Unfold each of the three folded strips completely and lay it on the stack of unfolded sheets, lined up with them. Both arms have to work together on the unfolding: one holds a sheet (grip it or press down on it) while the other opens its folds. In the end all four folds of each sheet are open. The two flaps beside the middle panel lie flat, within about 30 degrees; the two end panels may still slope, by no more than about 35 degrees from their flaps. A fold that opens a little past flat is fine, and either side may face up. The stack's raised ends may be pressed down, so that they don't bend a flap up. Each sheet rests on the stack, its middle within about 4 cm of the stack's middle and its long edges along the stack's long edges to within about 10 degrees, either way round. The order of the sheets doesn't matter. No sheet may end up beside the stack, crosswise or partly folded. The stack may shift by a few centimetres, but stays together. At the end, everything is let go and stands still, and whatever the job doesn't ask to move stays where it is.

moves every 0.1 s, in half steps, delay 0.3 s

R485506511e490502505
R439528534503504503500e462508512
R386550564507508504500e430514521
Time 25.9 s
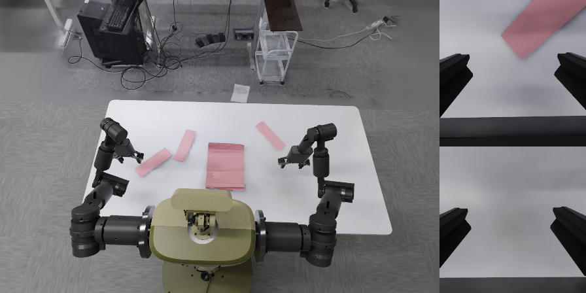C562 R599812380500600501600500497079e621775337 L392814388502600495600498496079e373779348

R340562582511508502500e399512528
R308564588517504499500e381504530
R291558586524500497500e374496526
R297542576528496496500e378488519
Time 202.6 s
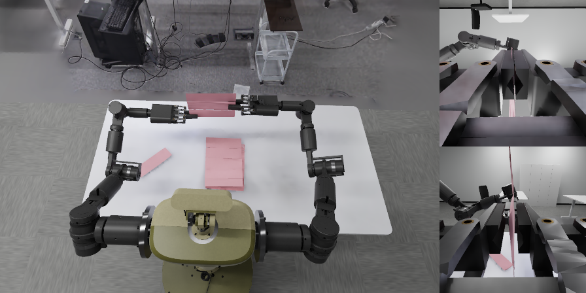C562 R516732421400499502502497600012e607755354 L479755423600503498502500600001e389770357

R500508497
R499508499
R500506500
R500504500
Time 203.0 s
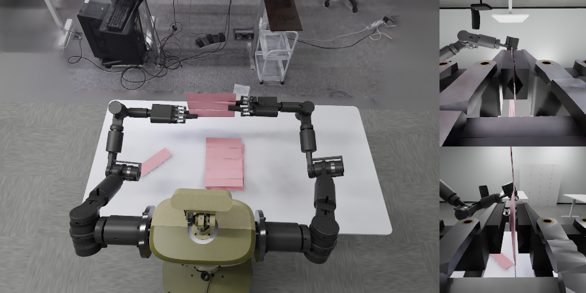C562 R516733420400499502502498600012e607756353 L479755423600503498502500600001e389770357

R500506500
R500504500
R501502501
R500504503
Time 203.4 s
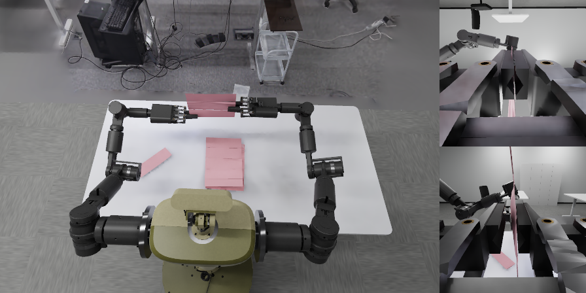C562 R516734420400499502502498600012e607757353 L479755423600503498502500600001e389770357

R500504503
R500504503
R500504503
R500504503
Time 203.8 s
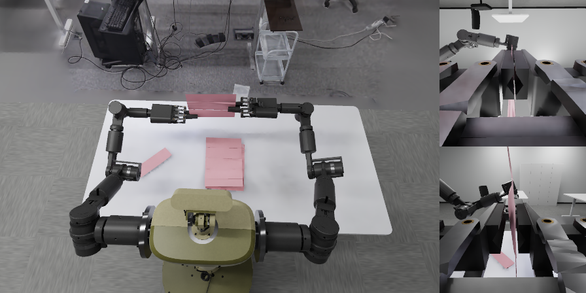C562 R516735421400499502502498600012e607757353 L479755423600503498502500600001e389770357

R499504501
R499504501
hold
R501502501500500500488
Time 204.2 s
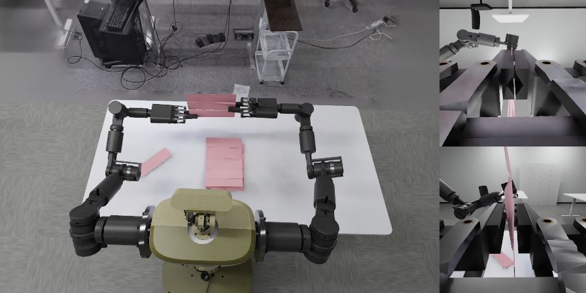C562 R516736421400499502502498600012e607757353 L479755423600503498502500600001e389770357

R501502501500500500488
R500500500500500500494
hold
hold
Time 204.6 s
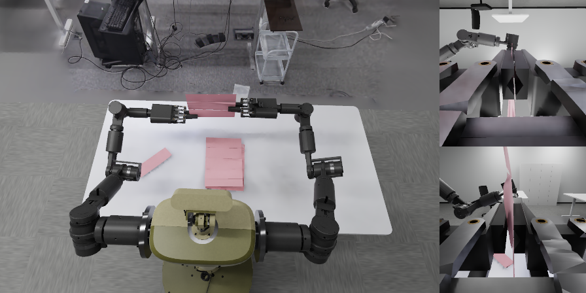C562 R516737422400499502502498600001e607757353 L479755423600503498502500600001e389770357

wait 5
L500500500500500500523
L500500500500500500523
L500502500500500500520
L500500500500500500506
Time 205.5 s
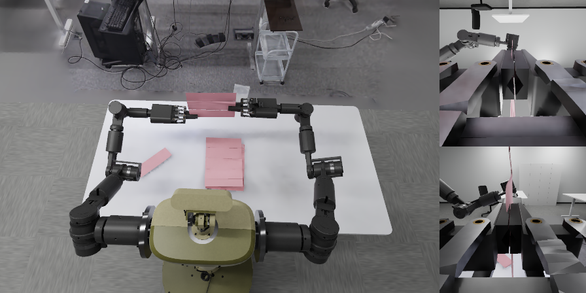C562 R516737422400499502502498600001e607757353 L479755423600503498502500600003e389770357

hold
hold
hold
hold
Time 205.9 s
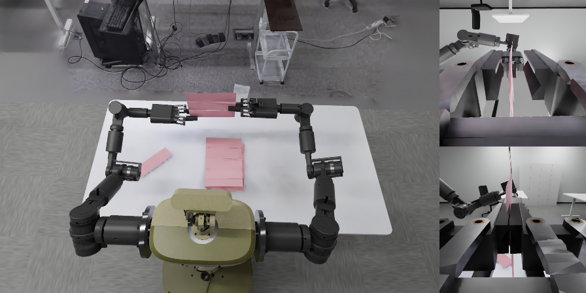C562 R516737421400499502502498600001e607757353 L479755423600503498502500600022e387770357

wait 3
L467500500e483496501
L406498499e448492498
L392496497e440490497
L445498499e469494499
L490498499
hold
hold
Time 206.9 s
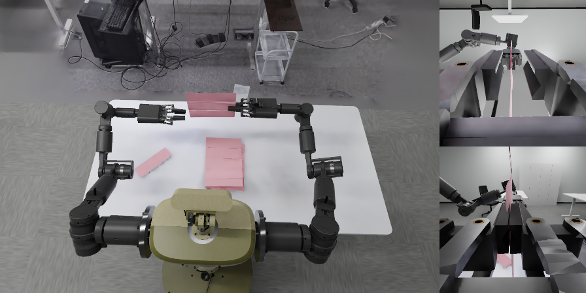C562 R516737421400499502502498600001e607757353 L464755423600503498502500600022e381769357

hold
L499500499547502499477
L500500500592504497477
L500500500602504498486
L500500500603502499500
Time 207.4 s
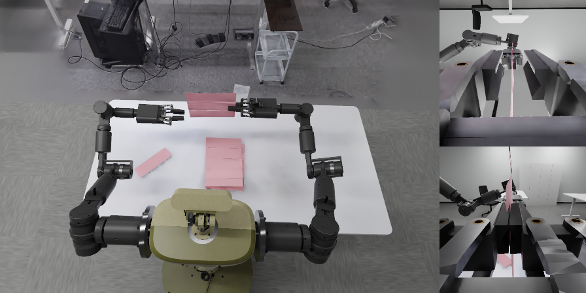C562 R516737421400499502502498600001e607757353 L464755423600503498503484599014e381769357

L500500500602502498500
L500500500602502498500
L500500500603502499500
L500500500603504499500
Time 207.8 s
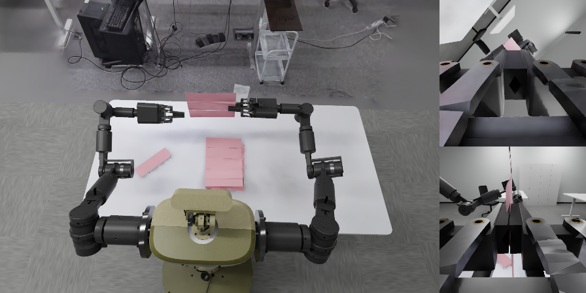C562 R516737421400499502502498600001e607757353 L464754423600503498504418557000e382769357

R500506497 L501506493558502498500
R500512492 L501510487515500498500
R500516492 L499514486507500498500
R501514493 L499512489
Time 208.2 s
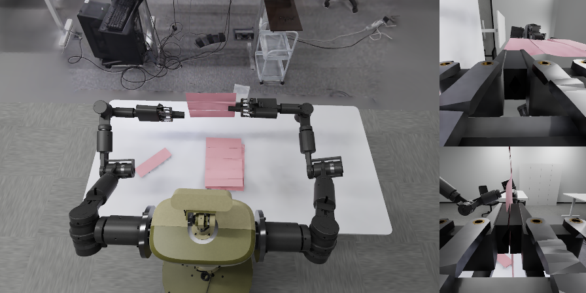C562 R516737421400499502502498600001e607758353 L464755422600503497503400495000e383770357

R500512494 L501510490506500500500
R500510494 L500508492
R500508494 L500508492503500500500
R501508496 L500508492504500498500
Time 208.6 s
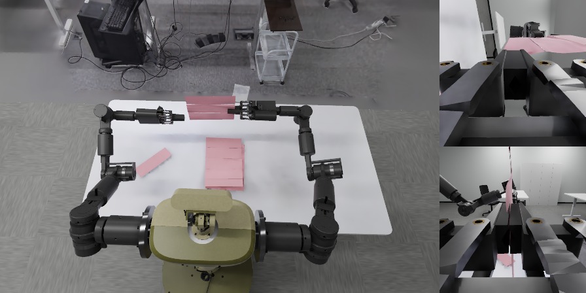C562 R516740419400499502502498600001e608760351 L464757420600502498502400490000e384773355

R501508496 L498506493
R500508497 L500506494503500500500
R500506497 L500506494
R500506497 L500504494503500500500
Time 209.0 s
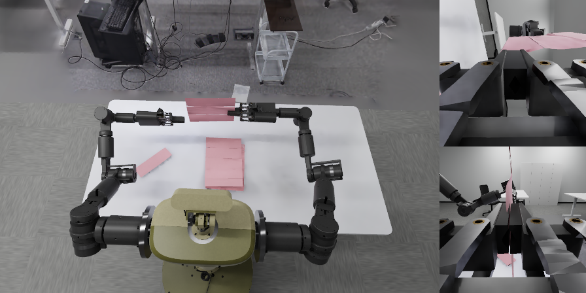C562 R516741418400499502502498600001e608762350 L464759418600502498501401488000e384775353

R500504497 L500504494
R500504497 L501504496
R500504497 L500504497503500500500
R500504497 L500504497
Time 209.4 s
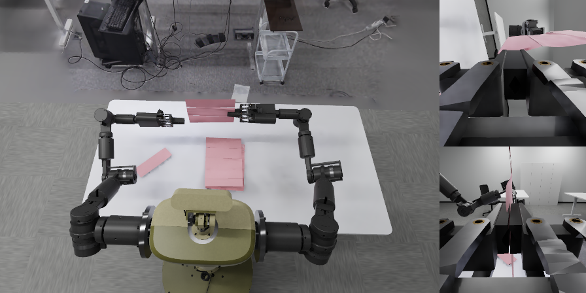C562 R515743417400499502502498600001e608763350 L464760417600502498501401486000e384776352

R500504497 L498504496
R501504499 L500504494503500500500
R501504499 L501504496
R500504497 L500502497
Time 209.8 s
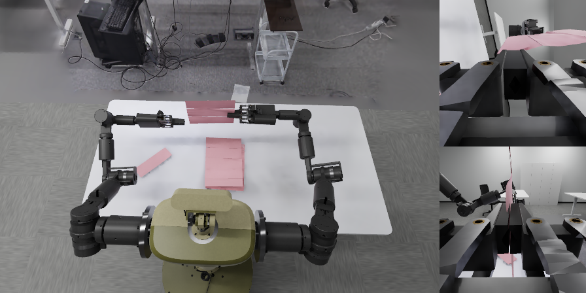C562 R515744417400499502502498600001e609764349 L464760416600502498501401485000e384777351

R500504497 L500502497
R500504497 L500504497503500500500
L500504497
R500502500 L500502497
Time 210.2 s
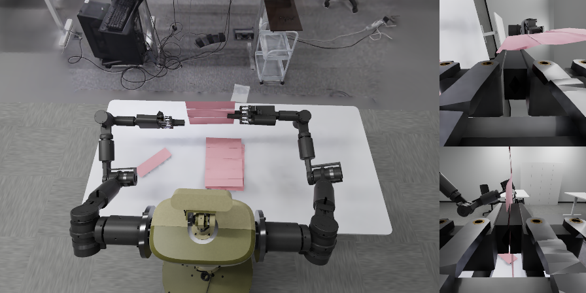C562 R515744416400499502502498600001e609765349 L464761415600502498501401484000e384778351

hold
hold
hold
hold
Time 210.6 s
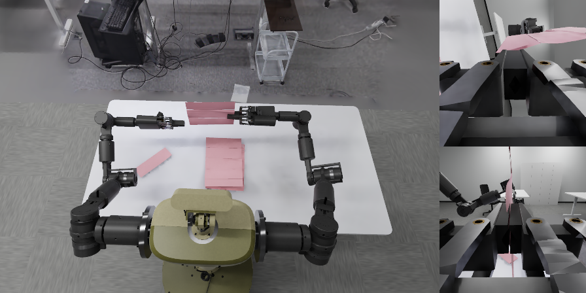C562 R515745416400499502502498600001e609765349 L464762415600502498501402482000e384779350

L500500500528500499500
L500500500555500499500
L500500500561500498500
L500500500562502500500
L506506503543500491500
L509512508523498480500
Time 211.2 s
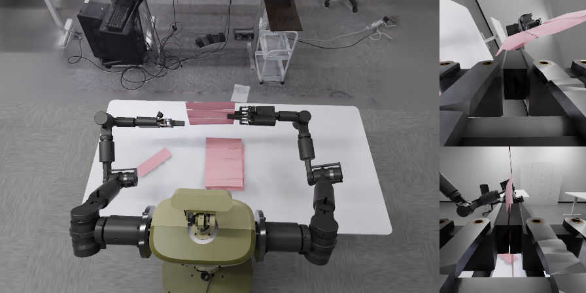C562 R515745416400499502502498600001e609765349 L464761415600501498500413451000e385779350

L512516508516498479500
L512516508516498479500
L510516509517498478500
L510514509517498478500
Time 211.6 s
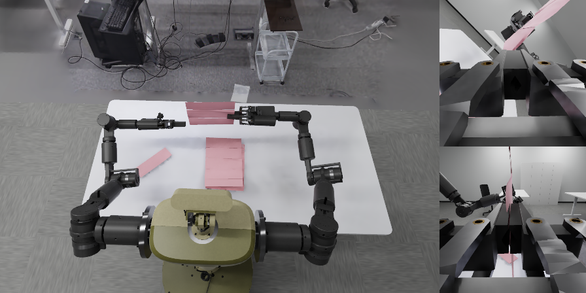C562 R515745416400499502502498600001e609765349 L465764416600491498492429430000e387780350

L506504505509500487500
L507506504507500490500
L507508507513498485500
L506510505509498487500
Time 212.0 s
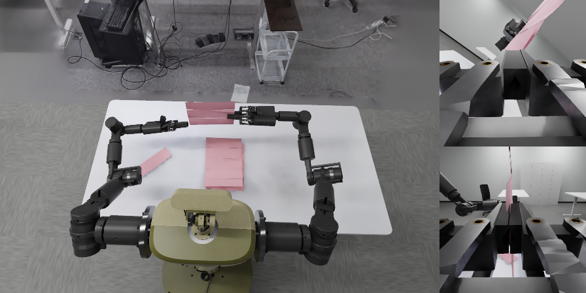C562 R515745416400499502502498600001e609765349 L467767417597478498484438423000e389777352

L507498504504500493500
L510494501
L510492501
L510496501
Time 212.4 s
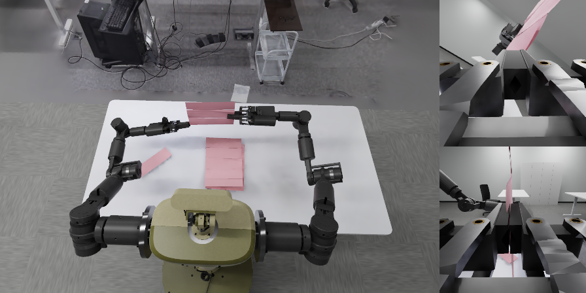C562 R515745416400499502502498600001e609765349 L469769418595470497480445419000e390773355

L508496500
L508496500
L508498500
L506498500
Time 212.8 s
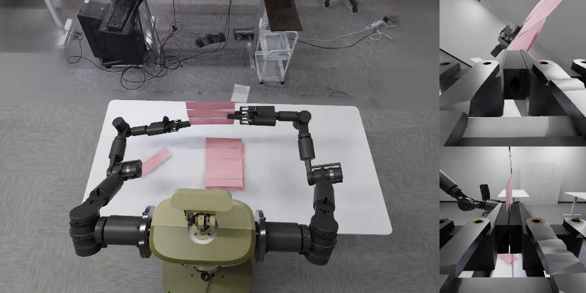C562 R516744416400499502502498600001e609765348 L470767418595469496479446419000e391772356

L503500500485502502500
L501500499469506502500
L503502497465506500500
L503504497463506499500
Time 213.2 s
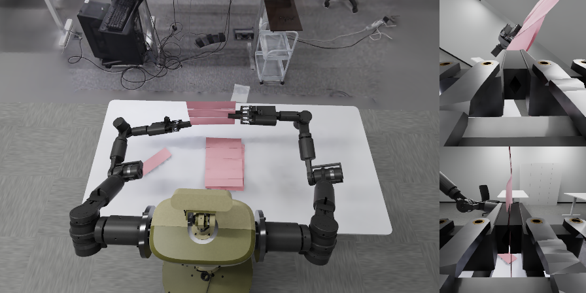C562 R516744417400498503503498600001e609765348 L471767418596471497480441422000e392775354

L501504499463506499500
L501502499465506500500
L501502499465506500500
L503502497465506500500
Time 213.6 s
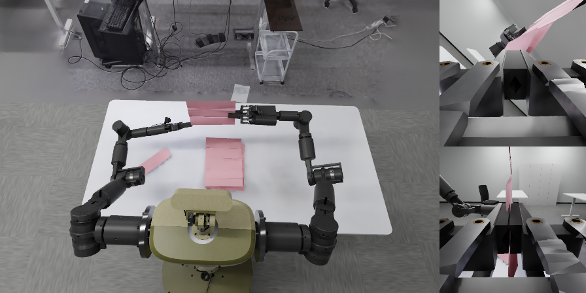C562 R516744417400498503503498600001e609765348 L471768418595470501476422443000e393780349

L503502497466506499500
L503502497466506499500
L503500497463506499500
L503500497463506499500e490518481
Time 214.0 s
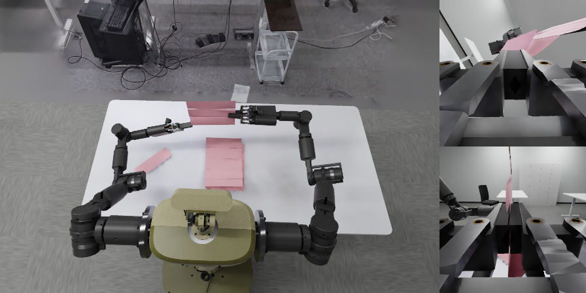C562 R516744417400498503503498600001e609765348 L472768418596471505474409467000e394785345

L501502496464506498500e488518481
L501502496466506499500
R499504499 L501500496466506499500
L501498499464506498500
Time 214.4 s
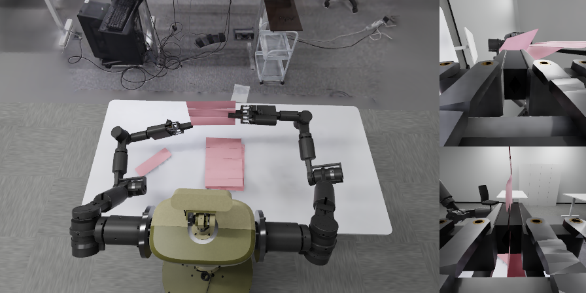C562 R517744417400498503503498600001e609765348 L472768417596472508473404495000e394788341

L501500499464506498500
L501500496466504499500
L501500496466504499500
L503500497464506498500
